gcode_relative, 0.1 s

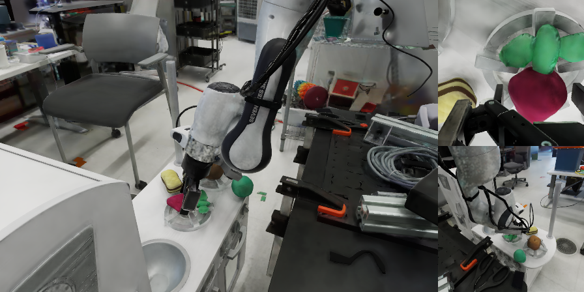R 630 32 42, 27 16 -95, -52 85 0, 78. Camera 291 522 598, 36 -76 -54, -90 -43 0

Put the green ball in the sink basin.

G91 G1 X-9.3 Y-10.4 Z9.9 A-0.4 B1.2 C-0.8 S86.9
